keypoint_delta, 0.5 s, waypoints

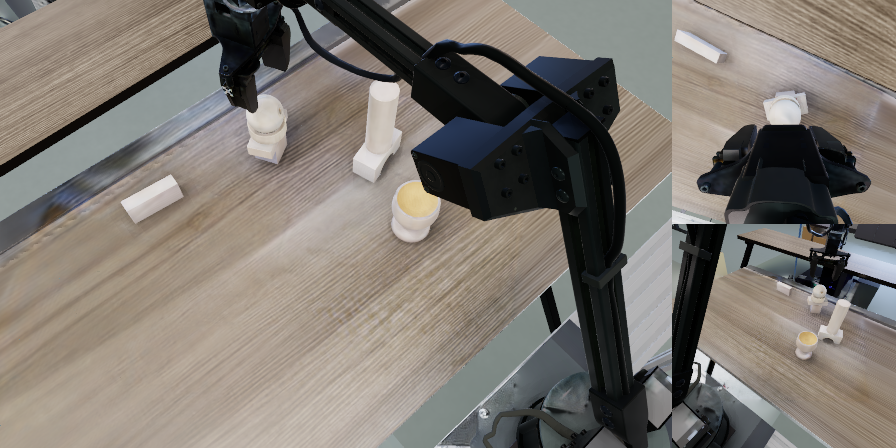R -75 421 380, 0 100 0, 43 1 90, 53. Camera 554, 0 89 46, 100 0 0

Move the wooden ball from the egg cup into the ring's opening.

R501498501496500496501500503
